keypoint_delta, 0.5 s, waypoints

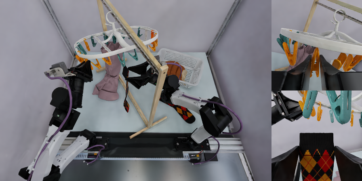R -39 580 445, -87 -47 17, 10 18 98, 72. L -227 494 437, 3 -30 95, 91 -39 -15, 17. Camera 967, -1 86 51, 100 2 0

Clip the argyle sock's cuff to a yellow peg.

R500500500504507540496493461 L455506516571505479554515506
